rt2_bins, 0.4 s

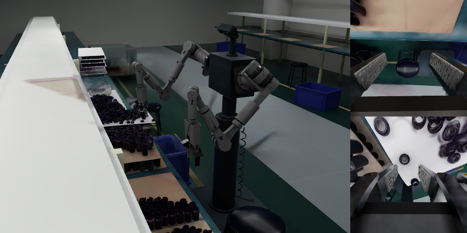R 412 -280 62, -8 5 -100, -50 -87 0, 43. L 374 435 75, -2 2 -100, 1 -100 -2, 81. Camera 939 1736 817, -32 -88 -34, -94 34 0

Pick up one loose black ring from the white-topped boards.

0 108 130 126 127 128 129 134 128 128 128 128 128 128 0
